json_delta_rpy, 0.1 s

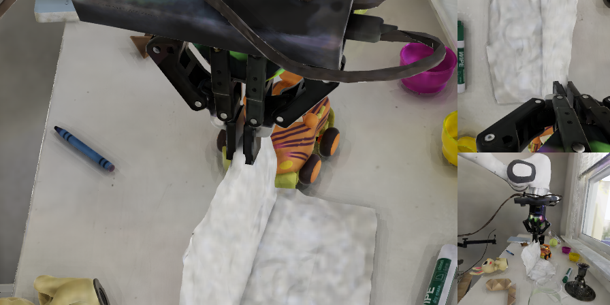R 462 -118 124, 0 -1 -100, -78 62 -1, 9. Camera 315 -473 470, 26 69 -68, 93 -36 0

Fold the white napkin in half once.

{"arm": {"position": {"x": 11.2, "y": -7.4, "z": -1.0}, "grip": 0.00}}
